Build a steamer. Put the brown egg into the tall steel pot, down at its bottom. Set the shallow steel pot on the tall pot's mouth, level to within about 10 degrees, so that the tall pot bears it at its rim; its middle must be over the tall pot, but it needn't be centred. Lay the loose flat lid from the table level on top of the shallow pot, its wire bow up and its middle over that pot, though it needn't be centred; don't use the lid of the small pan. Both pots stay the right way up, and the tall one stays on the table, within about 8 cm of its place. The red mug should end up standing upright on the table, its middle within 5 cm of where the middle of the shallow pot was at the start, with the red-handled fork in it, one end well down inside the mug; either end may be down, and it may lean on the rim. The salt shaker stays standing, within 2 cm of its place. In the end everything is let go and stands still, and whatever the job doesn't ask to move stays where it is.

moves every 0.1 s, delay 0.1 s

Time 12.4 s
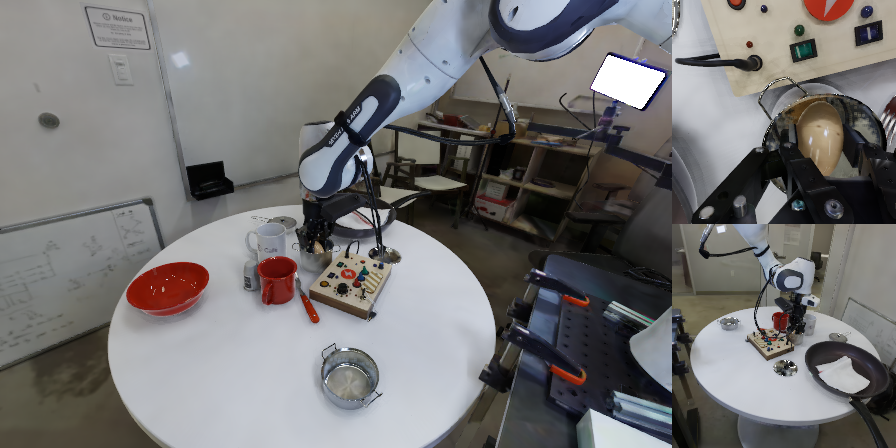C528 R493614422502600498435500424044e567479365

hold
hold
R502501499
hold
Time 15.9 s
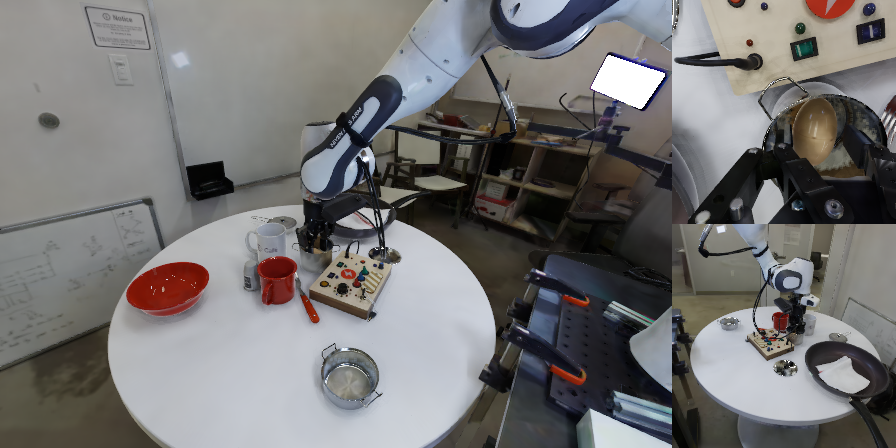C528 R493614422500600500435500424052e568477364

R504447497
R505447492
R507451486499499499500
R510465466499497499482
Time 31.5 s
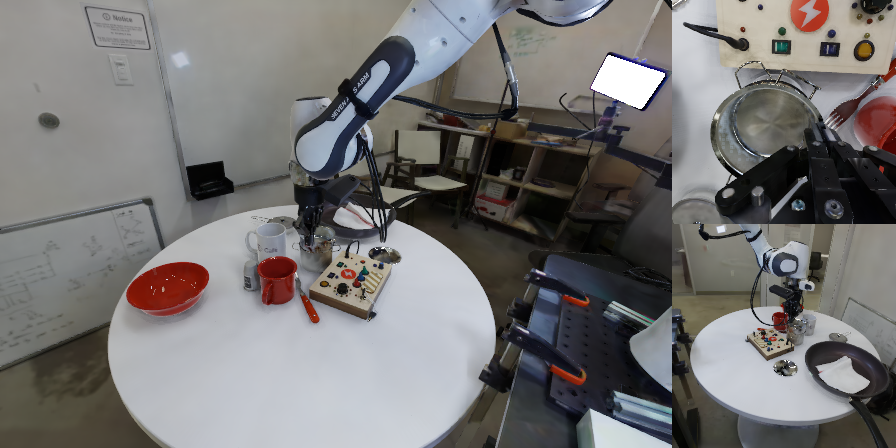C528 R488601413501600500460500408005e569468361

R500498501500500500522
R499497500500500500513
R499495500
R499494500
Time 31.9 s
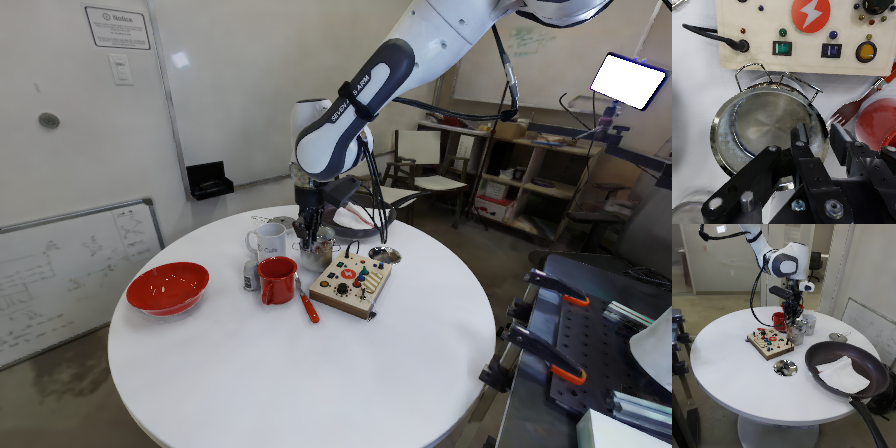C528 R489602413501600500460500408028e569468361

R499495500
R500496499
R501497498
R502497498
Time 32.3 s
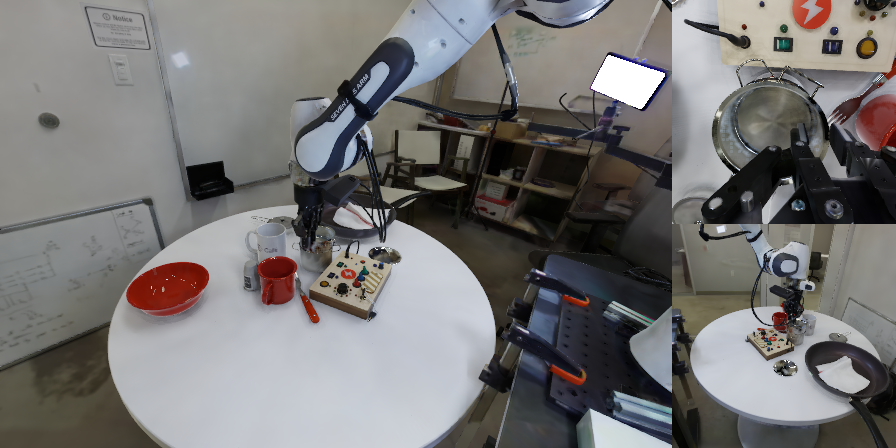C528 R488601413500600500460500408028e569468361

R502497498
R502497498
R504489496
R506481495
R507463494
R509448494
R516447497499499499500
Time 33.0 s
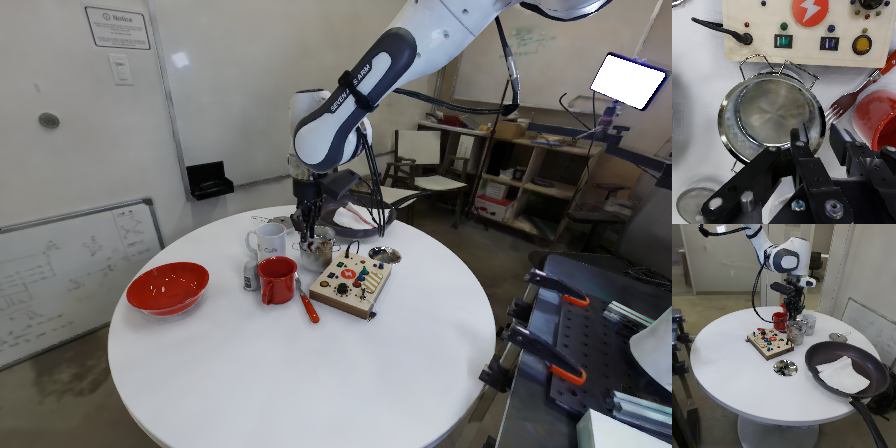C528 R487596414500600501460501408028e571465360

R524451499499498499500
R544472508498495499500
R560490515498493499500
R573510523498490499500
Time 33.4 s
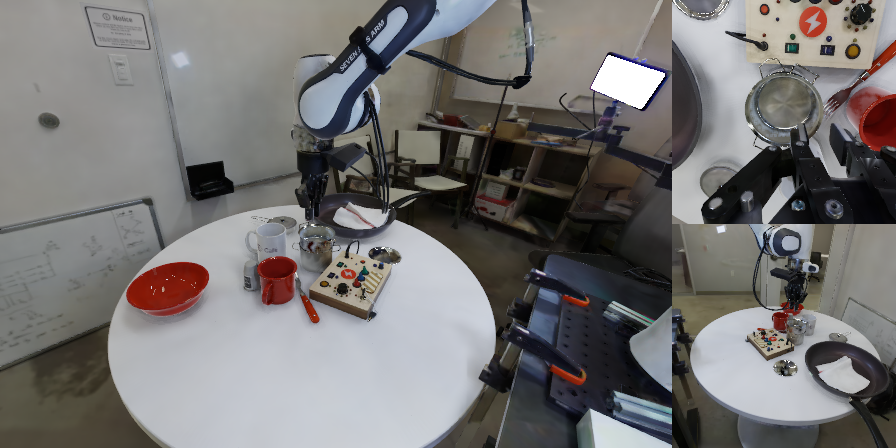C528 R492582416501600501461501408028e576456358

R577522528499489501500
R577531528499488502500
R576534527500488502500
R573536525500488502500
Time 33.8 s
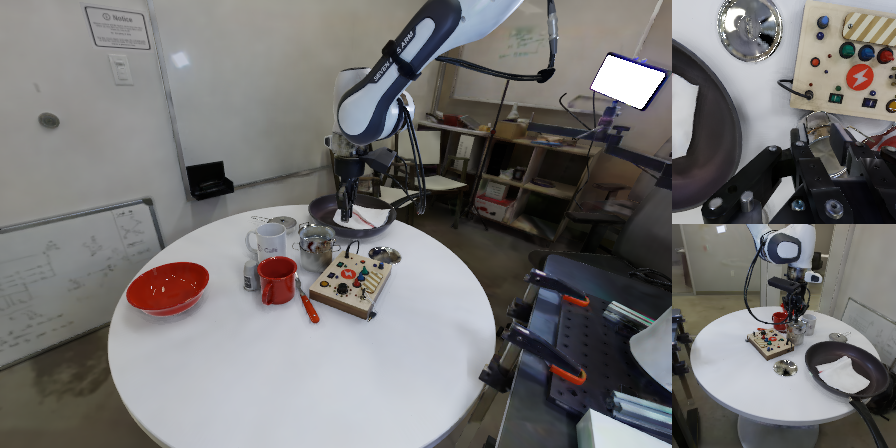C528 R515588426502600500470500405028e584452363

R569536524500488502500
R558536521500489502500
R548536519500490503500
R531533513501492503500
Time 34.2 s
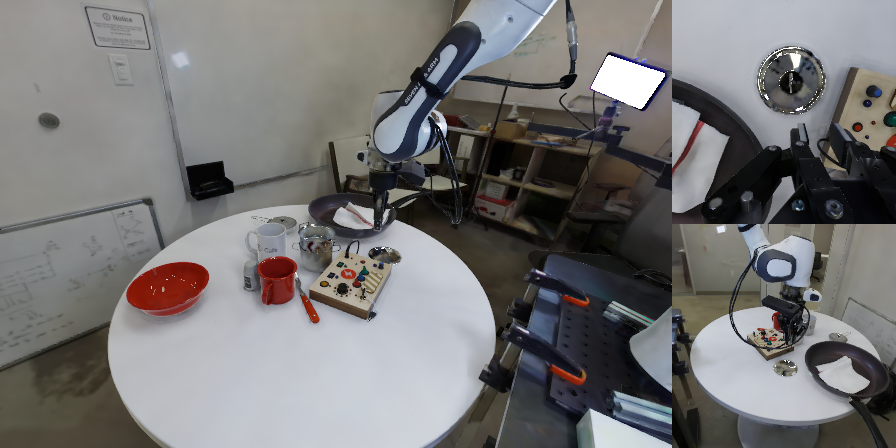C528 R537598434503600499479500402028e591453370

R518530508501494503500
R505521504501496502500
R499513502501497502500
R497507502501497502500
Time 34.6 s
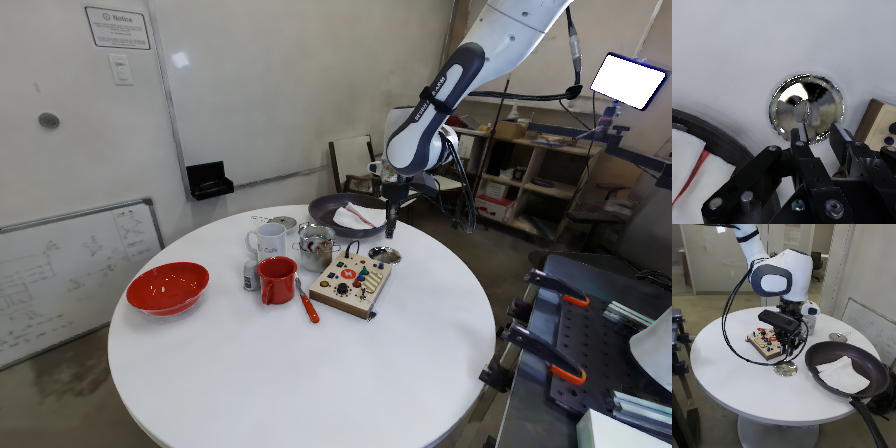C528 R544605436502600499483499402028e593456374

R497504503501498502500
R497504504501498502500
R497504504
R498505503
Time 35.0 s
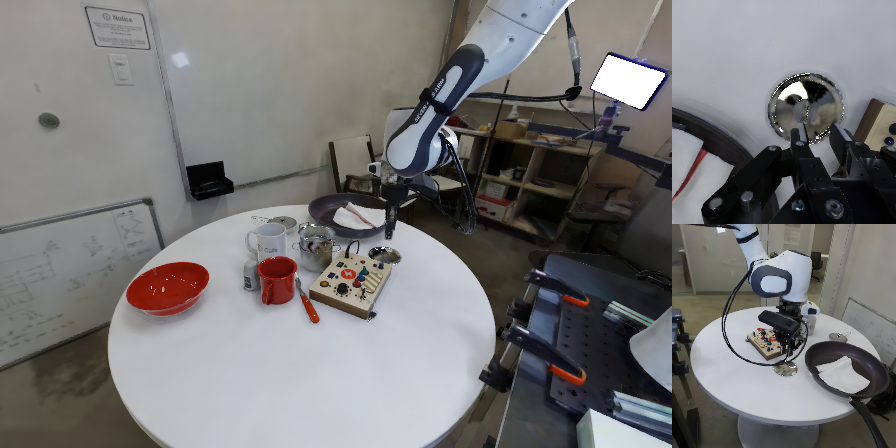C528 R544606436502600499484500401028e593457374

R499505502
R500504502
R500502502
hold
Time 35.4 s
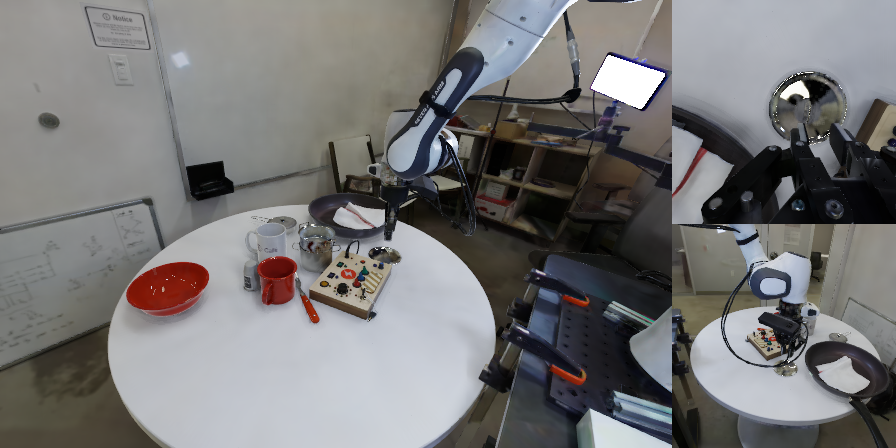C528 R544607436501600500485500401028e593457374

R499499501
R498499501
hold
hold
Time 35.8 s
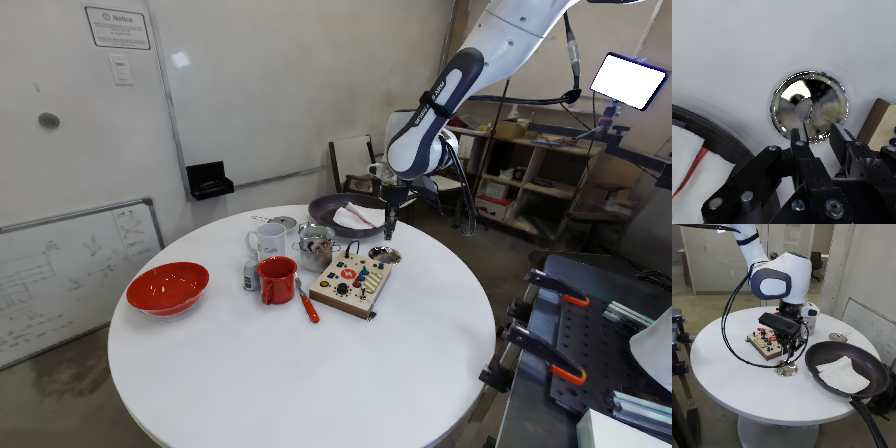C528 R543607437500600500485500401028e593458375

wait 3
R500504501499506500500
R500508502499511500500
R500516503499515500500
R499523503500515499500
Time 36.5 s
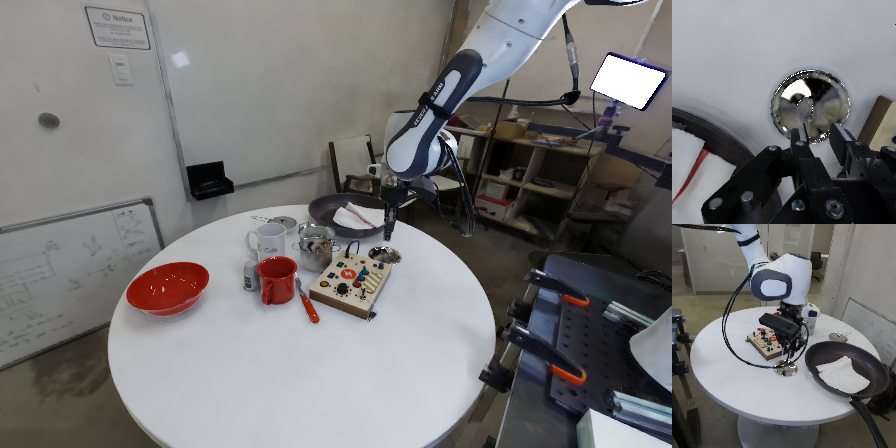C528 R543608437500600500481500402028e593459375

R500529503500512499500
R499533503501508499500
R498530503501506500500
R498526504502504500500
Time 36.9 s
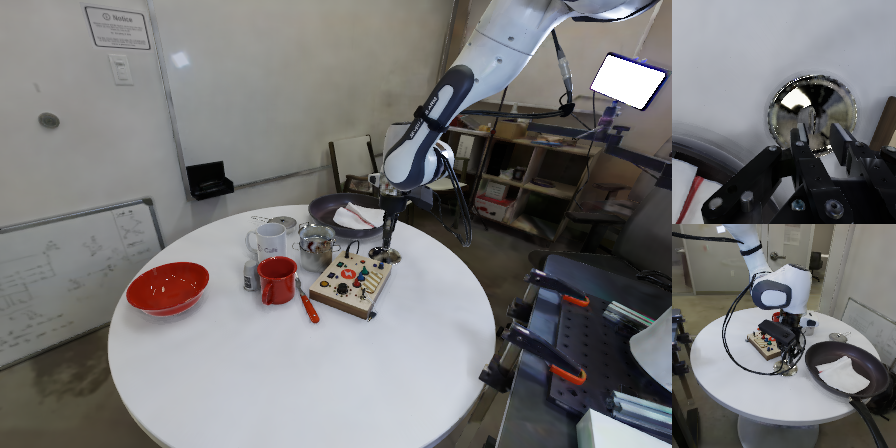C528 R544616437500600498473498404028e591464378

R499516502502504500500
R501507499502504500500
R502501499502503499500
R501498500502503499500
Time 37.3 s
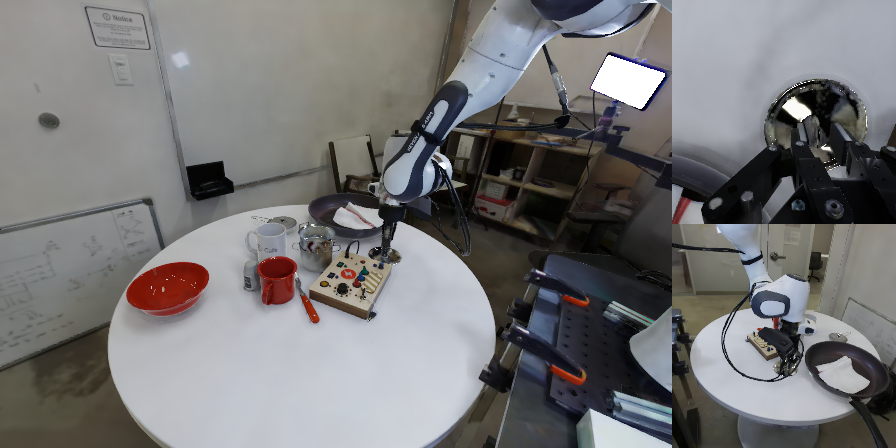C528 R544621436500600498472498404028e590468379

R502498500502503499500
R502498500502503499500
R502498500501503499500
R502498500501503499500
R501498499501503499472
R501498499501502500472
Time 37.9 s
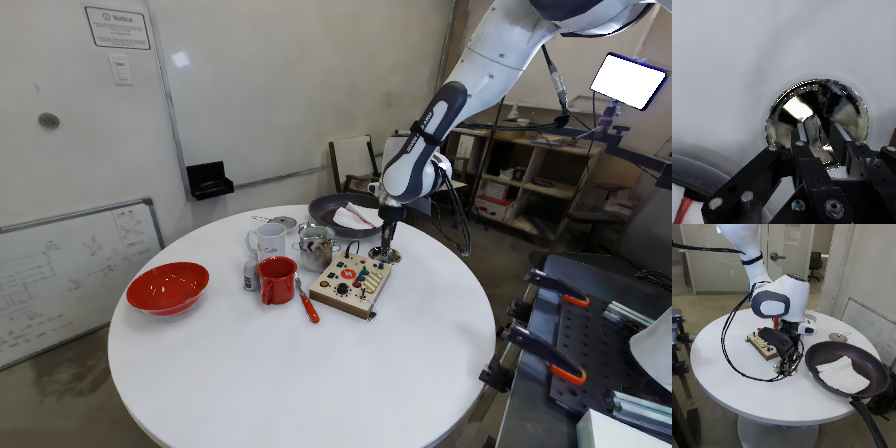C528 R544621437500600499471499404026e590468379

R501498498500501500475
R502498497500501500485
R502498497500500500495
R502498498
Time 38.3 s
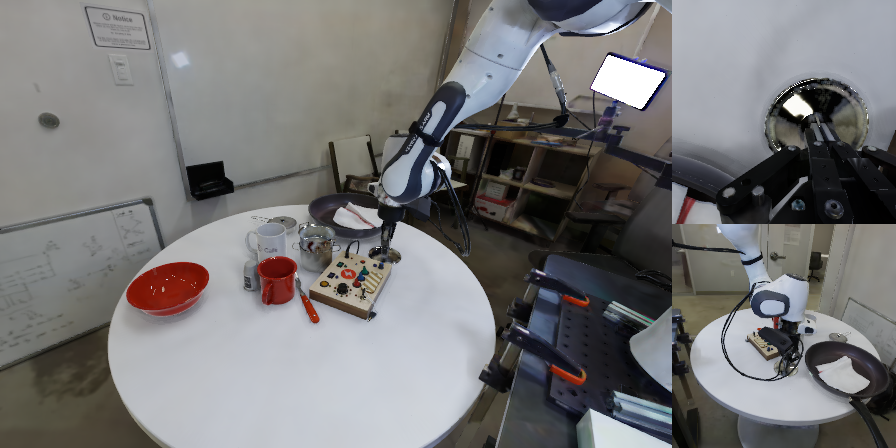C528 R543621437500600500470500405003e589468378

R502498498
R502498498
R501498498
R501498499
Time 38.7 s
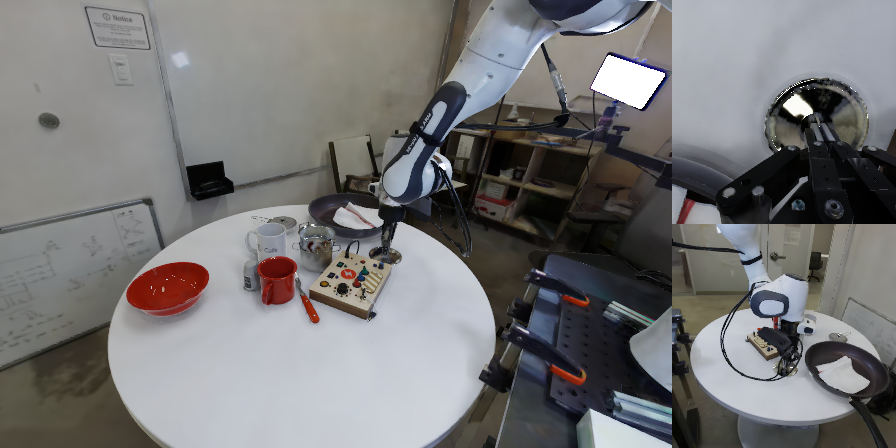C528 R544621437500600500469500405003e589468378

hold
R499498501
R499498501
hold
